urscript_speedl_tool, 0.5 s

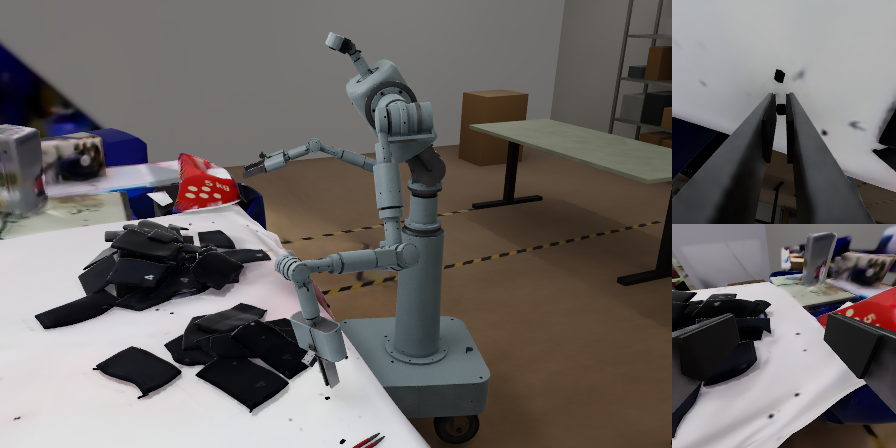R -378 653 2438, -94 34 -6, -6 1 100, 88. L -11 871 1251, 24 97 3, -65 14 74, 9. Base. Head 0 66. Camera 912, 0 34 94, 100 0 0

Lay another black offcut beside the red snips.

speedl(in_tool([0.000, 0.000, 0.000, 0.00, 0.00, 0.00]), a=5) # right
rq_move(1) # right
speedl(in_tool([0.119, -0.267, 0.022, -0.32, 0.33, -0.55]), a=5) # left
rq_move(255) # left
set_base([0.000, 0.000, 0.000])
set_head([0.00, 0.00])
